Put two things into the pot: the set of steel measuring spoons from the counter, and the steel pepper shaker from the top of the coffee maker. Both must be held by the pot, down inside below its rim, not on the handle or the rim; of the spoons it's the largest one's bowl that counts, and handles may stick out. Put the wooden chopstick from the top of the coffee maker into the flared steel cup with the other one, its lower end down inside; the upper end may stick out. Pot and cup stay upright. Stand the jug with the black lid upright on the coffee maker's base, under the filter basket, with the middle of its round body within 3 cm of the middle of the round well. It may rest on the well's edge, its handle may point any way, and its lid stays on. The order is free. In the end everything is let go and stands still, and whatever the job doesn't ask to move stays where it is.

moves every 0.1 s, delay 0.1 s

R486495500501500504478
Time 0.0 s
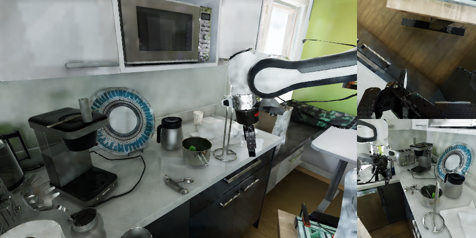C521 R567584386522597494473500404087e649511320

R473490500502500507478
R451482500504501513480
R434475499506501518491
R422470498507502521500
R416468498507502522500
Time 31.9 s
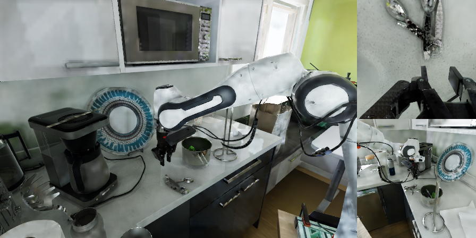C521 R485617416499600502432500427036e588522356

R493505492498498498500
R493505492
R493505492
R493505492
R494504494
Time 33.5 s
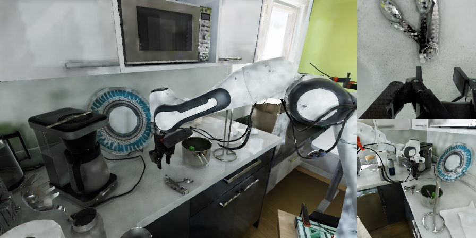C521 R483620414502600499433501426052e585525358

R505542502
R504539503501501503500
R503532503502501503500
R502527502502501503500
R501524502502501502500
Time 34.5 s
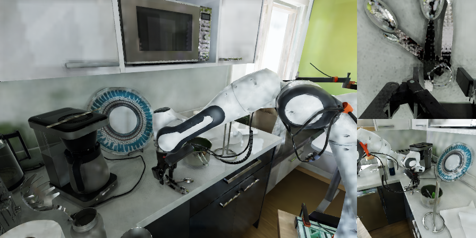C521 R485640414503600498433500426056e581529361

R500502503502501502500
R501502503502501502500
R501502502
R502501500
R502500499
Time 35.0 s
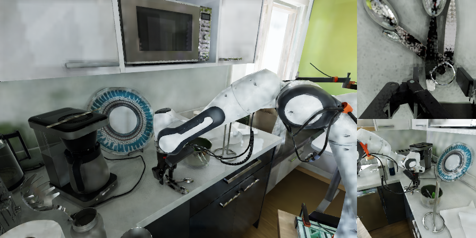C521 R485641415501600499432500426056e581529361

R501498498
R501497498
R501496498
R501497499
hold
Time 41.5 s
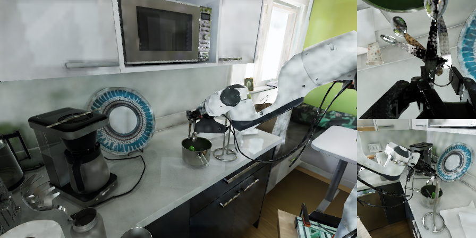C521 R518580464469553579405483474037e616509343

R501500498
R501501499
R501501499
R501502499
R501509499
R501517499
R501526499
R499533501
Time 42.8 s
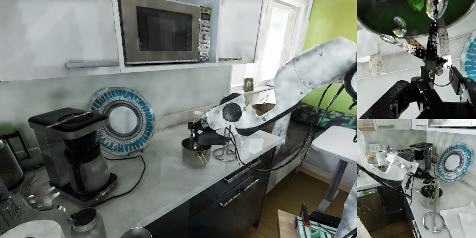C521 R520595462468554578405483473037e614510347

R493523507
R492520508
R492519508
R491513509
R490508509
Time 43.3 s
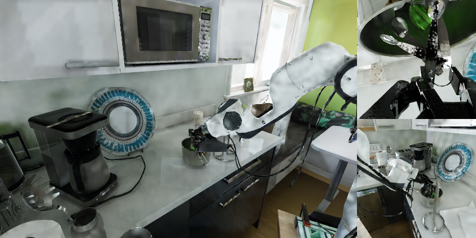C521 R521604461468555577405482474037e612511350

R490503509
R490500509
R490500509
R490500509
R491501507
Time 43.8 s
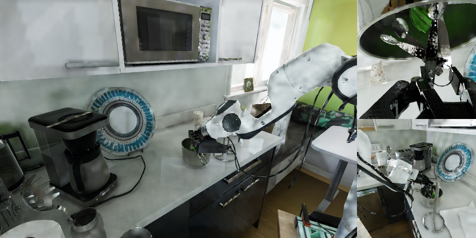C521 R521605462469555578405482474037e611512351

R494502505
R497501503
hold
hold
R502499499
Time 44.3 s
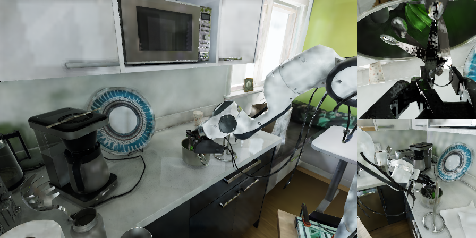C521 R518605464469553579405483474037e609513353

R502499499
R502499499
R502499499
R502499499
R502499499
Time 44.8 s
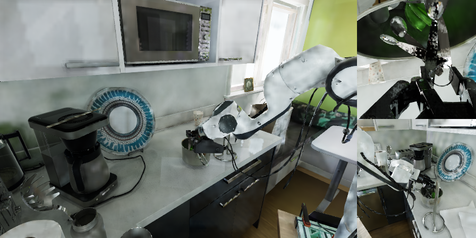C521 R518605464469553579405483474037e609513353

R502499499
R502499499
R502499499
R502499499
R502499499
R502499499
R502500499
R502500499
R502501499
R502501499
R502501499
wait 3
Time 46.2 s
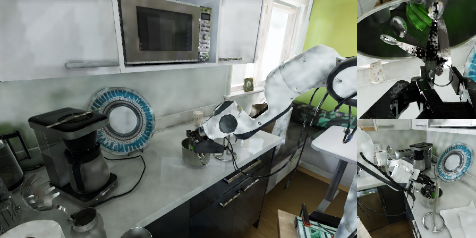C521 R519605464469553579405483474037e609513353

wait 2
R499500500500499500514
R499500500500499500513
R499500500500500500513
R499500500500500500508
hold
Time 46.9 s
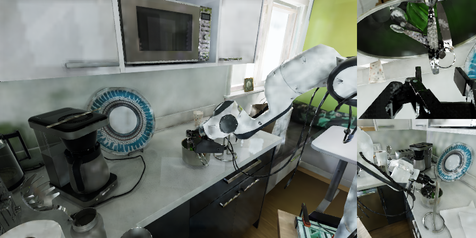C521 R519605464469553579405483474050e610512352

hold
R501489494
R504476489
R506462482500502499500
R509452476500504497500
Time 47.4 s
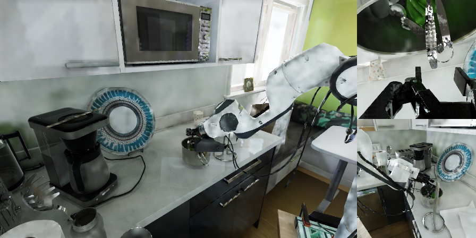C521 R519601463469553579405483475050e611512350

R507451471498512494500
R506453468496520490500
R494461464486516496500
R482468460476507505500
R477472466472498513500
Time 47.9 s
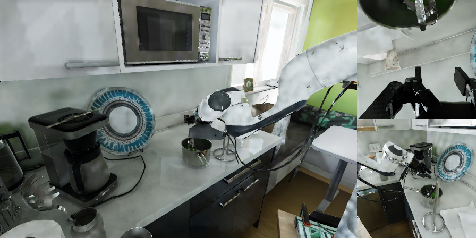C521 R518583454483559579402484491050e617508338

R475473476471494518500
R469473480472490522500
R463474480473488524500
R454474479474487526500
R446473478475487528500
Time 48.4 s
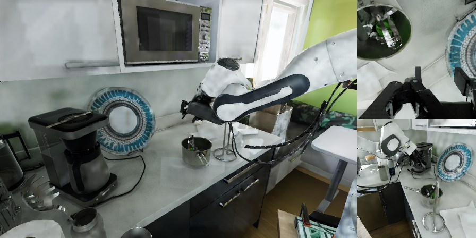C521 R510573443462578550409458497050e622508335

R434470478477487530500
R425470479479487530500
R414472482483488530500
R407475484485489529500
R402477487489490528500
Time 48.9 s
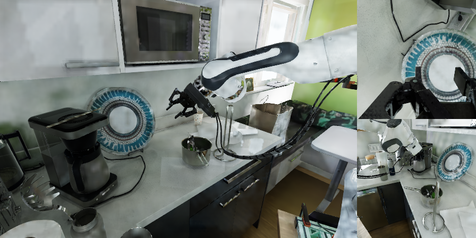C521 R488561432427565521434425502050e618508338

R399478489491492527500
R398478491493493526500
R397478491494493526500
R401482493495494523500
R406486496496495521500
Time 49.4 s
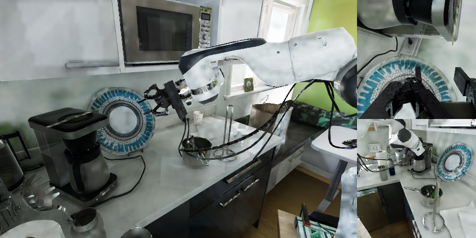C521 R457552425408538507462408508050e602513345

R420494501498496515500
R433500505499497510500
R453502507500498506500
R469500506500499504500
R480499504499499504500
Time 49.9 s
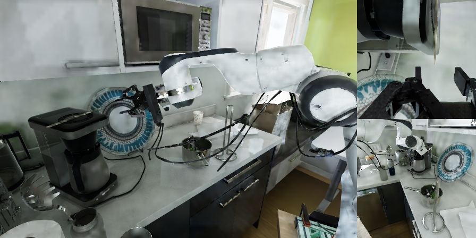C521 R435551424403526503475404509050e586521351

R486498502499499503500
R488499501
R489501501
R491503501
R493504501
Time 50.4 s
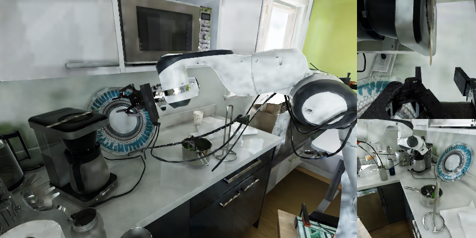C521 R432550424403524502477403509050e584523352

R496502501
R499500500
hold
R502498500
R503499500
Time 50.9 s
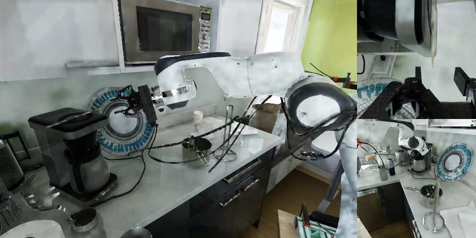C521 R430551425403523502477403510050e582525353

R503500500
R503500499
R502500499
R502500498
R502500498
R502500498
R502500498
R502500498
R502500498
R502501498
R502501498
R502501498
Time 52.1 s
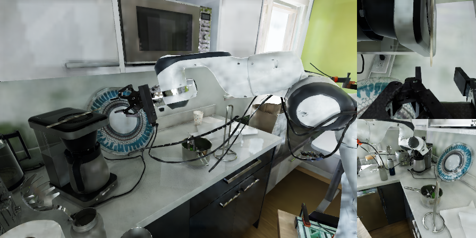C521 R430550425403523502477403509050e582525353

R501501499
hold
hold
hold
hold
R488502501500500500482
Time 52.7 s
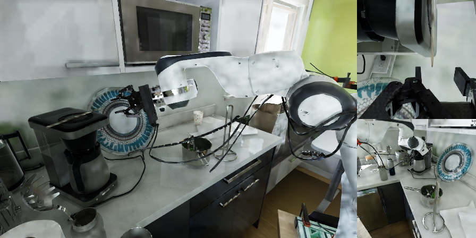C521 R431551425403523501477403509050e582525353

R476504501500500500482
R465506503500501500485
R457508507500501500495
R455509511
R457509513
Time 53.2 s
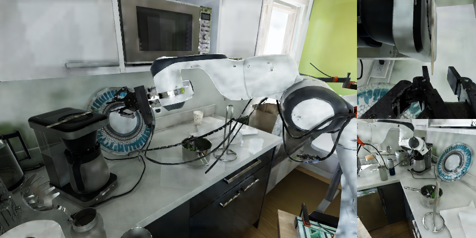C521 R425552423403523500477403509032e579528354

R461507515
R465505514501503500500
R468504514501503500500
R470504513501503500500
R476504511501503500500
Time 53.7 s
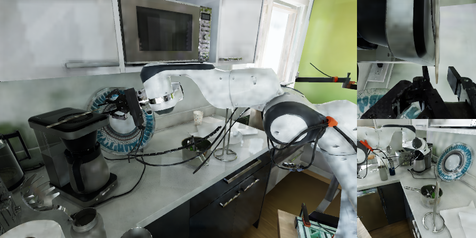C521 R416554425403523499477403510032e571536357

R481503509501503500500
R486502508501503499500
R489501507501503499500
R490500506501503499500
R491501505501503499500
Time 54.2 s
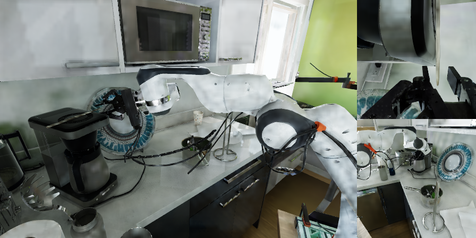C521 R413555426403522499478403510032e568541358

R491501504
R493499503
R496496503
R499495503
R501496502
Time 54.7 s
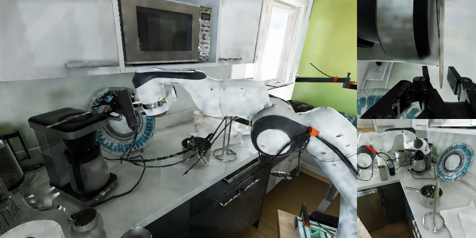C521 R410556427403523502477403509032e565544358

R502498501
R502500500
R502501500
R502501500
R502501500
R502501500
R502501500
R502501499
R501501499
R501501498
R501501498
R501501498
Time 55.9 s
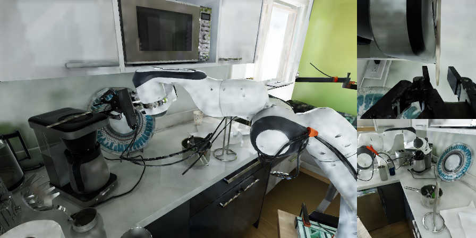C521 R410555428403523502477403509032e565544358

R501500498
R501499498
R501498498
R501498498
R501498498500500500468
R501499499500500500468
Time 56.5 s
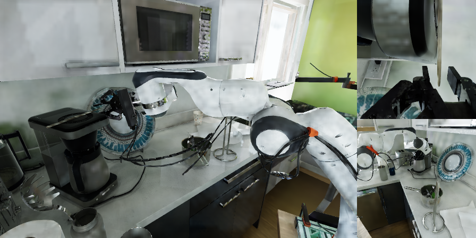C521 R410555427403523502477403509031e565544358

R501499500500500500470
R501500500500500500480
R501501500500500500490
R500500500500500500495
R500500501500500500495
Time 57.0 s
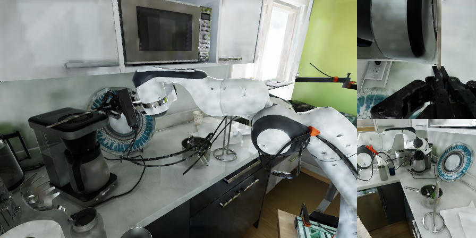C521 R411555427403523502477403510005e566543358

R500501501500500500495
R507488496502499500495
R515476491503498501495
R522466481511494502495
R527461472518491502495
R529462465523488503495
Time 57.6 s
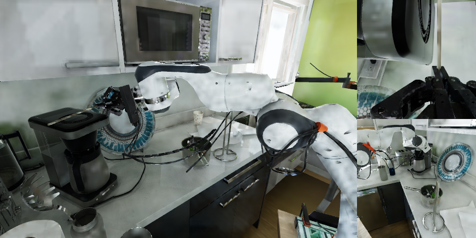C521 R414549425402522501478402503005e569539357

R530465461525485503495
R531467460527484503495
R532469462527484503495
R532469463528484504495
R531468463528484504495
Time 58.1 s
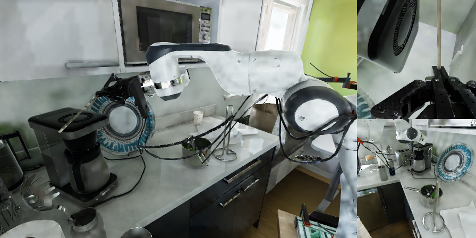C521 R422534411402520492484407466005e580526351

R531469463528484504495
R531470463529484503495
R532472462529484503495
R532473461529484503495
R533477457529485503495
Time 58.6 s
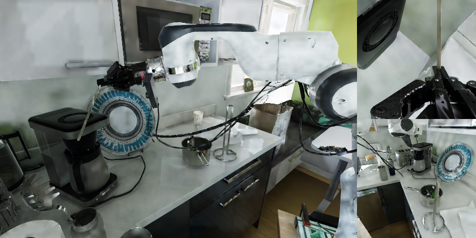C521 R432521396404520480498425433005e592517346

R534479454529485503495
R535484447530485503495
R537488442530485504495
R540496435528485504495
R542503430527486503495
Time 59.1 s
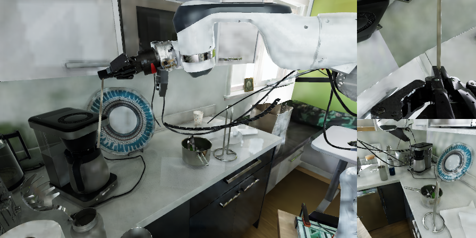C521 R443513376408525471516455412005e606511339

R542513428524488503495
R541519428521490503495
R539525431518493503495
R537529434517495503495
R536530436515496503495
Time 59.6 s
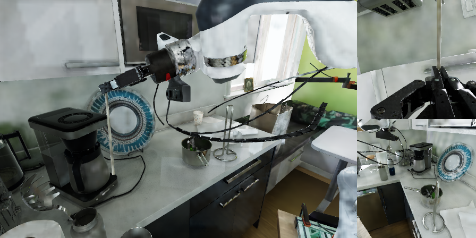C521 R457519344413532463533482407005e623507330

R534530437514496503495
R529532448511497503495
R523534458509498504495
R513533478505500504495
R505530493502501503495
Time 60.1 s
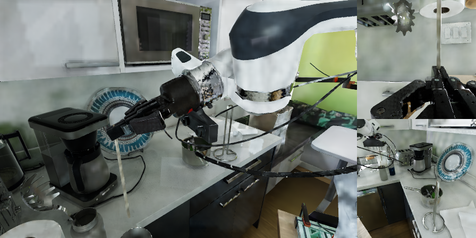C521 R469535318415538462540499408005e636508324

R498516504499501503495
R494502508498502503495
R491491508498502503495
R490486507497502503495
R490485506497502503495
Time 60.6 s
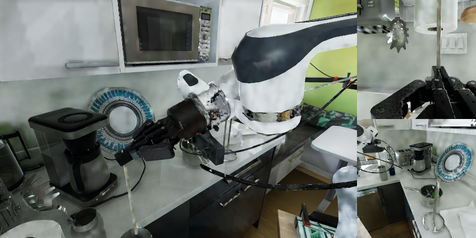C521 R472544316416539463541501409005e638508324

R490485506497502503495
R490485505498501503495
R491488504
R492494502
R493499501
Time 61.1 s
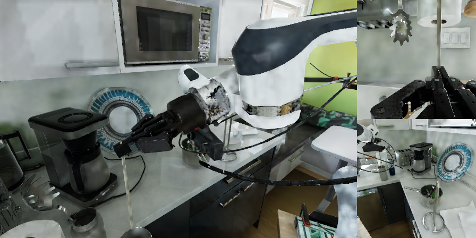C521 R471540318414536464539501408005e638508325

R495503500
R496503500
R498502500
hold
hold
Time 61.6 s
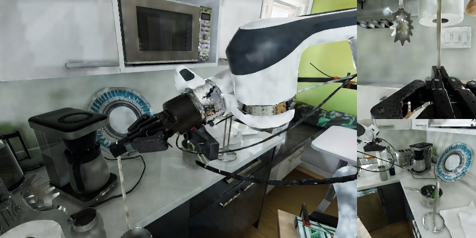C521 R469541318414536463539500408005e636508325

R502499500
R502499500
R502499500
R505509500
R508518500
R510531500
R510541500
R509548501
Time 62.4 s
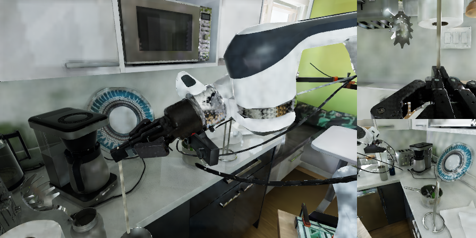C521 R470544318414534463539500408005e636508325

R506551501
R504552501
R503552501
R503551501
R503549501
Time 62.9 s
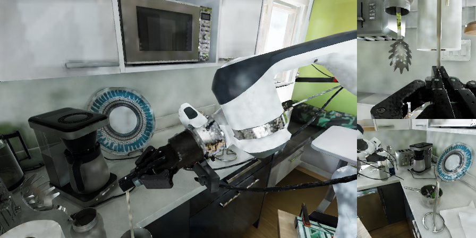C521 R471562318414535464539500408005e632507326

R502544500
R502540499
R502533499
R502528499
R501524500
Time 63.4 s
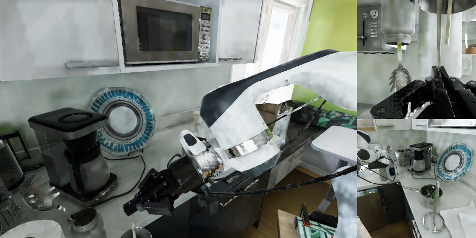C521 R471578318414537465538501407005e626507327

R501522500
R501514500
R502508500
R502502499
R502499499498498502495
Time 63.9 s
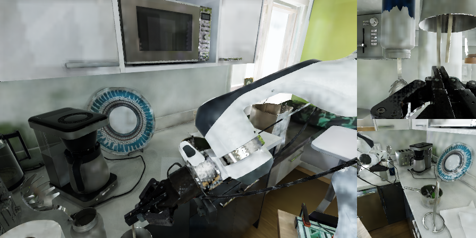C521 R471585318414537465538501407005e623507327

R502499499498498502495
R502499499
R503500500
R503500499
R503499499
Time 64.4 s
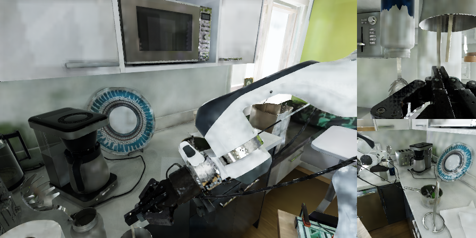C521 R471585318414536464539500408005e623507327

R503498499
R502498499
R502498500
R502498500
R501498500500501500535
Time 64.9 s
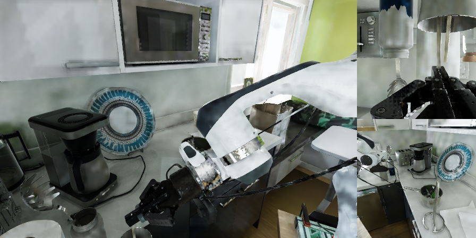C521 R471585318414535463540500408005e623507327

R500499500500501500535
R500500500500500499534
R500502501500500499524
R501491501500500499515
R502479501500500499506
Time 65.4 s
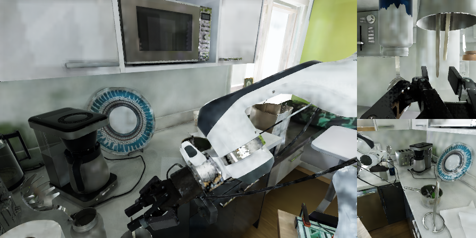C521 R472584318414535463539500408037e625507327

R511465502
R519455503
R531455504
R542460504
R543471503
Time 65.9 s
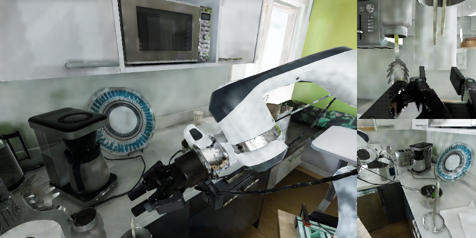C521 R476572318414534462540501408040e633508325

R540478503
R528488503
R516495502
R507500502
R502502502
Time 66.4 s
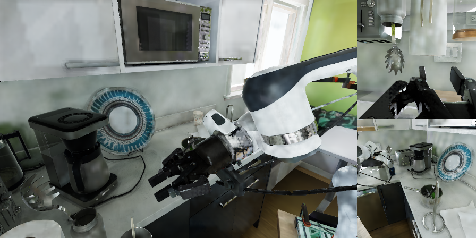C521 R487564319414534463540501408040e648510323

R500502502
R499501502
hold
hold
R498500500
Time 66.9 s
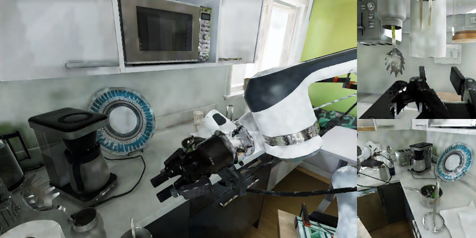C521 R488565319414535463540500408040e649510324

R498499500
R497499500
R497499500
R497499500
R497499500
R497499500
R498500500
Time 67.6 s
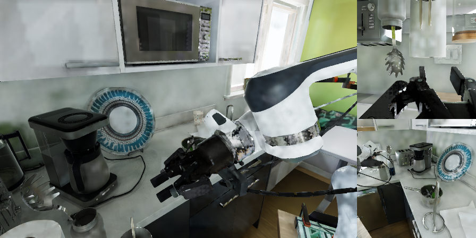C521 R488565319414536463539500408040e649510325

hold
hold
hold
hold
hold
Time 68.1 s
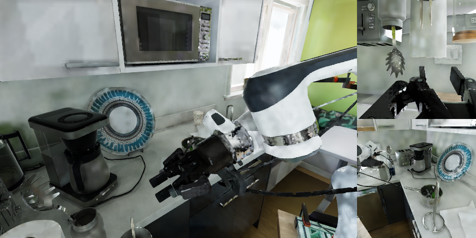C521 R487565319414536463539500408040e649510325

hold
hold
hold
hold
hold
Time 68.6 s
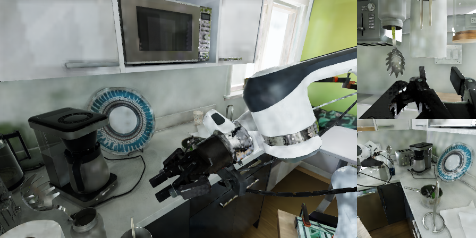C521 R487565319414536463539500408040e649510325

done
